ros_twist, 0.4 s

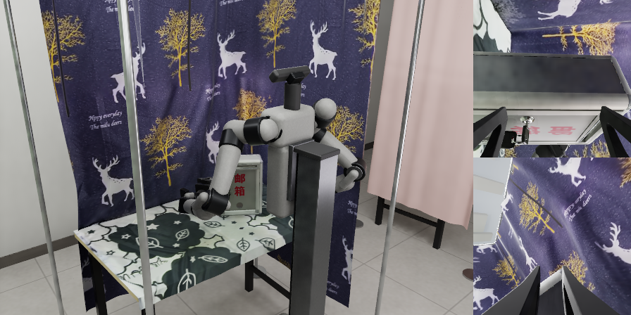R 301 -225 261, 65 9 75, 71 -41 -57, 19. L 397 75 176, 52 -85 3, 3 5 100, 84. Camera -1025 1100 959, 72 -60 -34, -64 -77 0

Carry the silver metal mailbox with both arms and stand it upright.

right_twist: {linear: {x: 0.002, y: 0.023, z: -0.091}, angular: {x: -0.05, y: 0.21, z: 0.05}}
right_gripper: {position: 0.019}
left_twist: {linear: {x: 0.060, y: -0.023, z: 0.035}, angular: {x: 0.03, y: -0.03, z: 0.03}}
left_gripper: {position: 0.084}
